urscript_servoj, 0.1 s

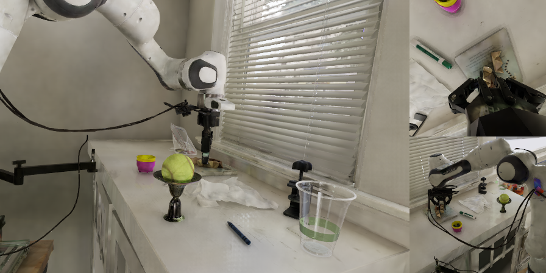R joints 13 21 15 -99 -7 119 51, 589 282 41, 0 0 -100, 35 94 0, 30. Camera 317 -591 241, 29 95 -13, 96 -28 9
servoj([0.2207, 0.3686, 0.2575, -1.7215, -0.1181, 2.0852, 0.8945])
rq_move(169)

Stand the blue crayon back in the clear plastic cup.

servoj([0.2241, 0.3754, 0.2551, -1.7143, -0.1149, 2.0837, 0.8948])
rq_move(168)
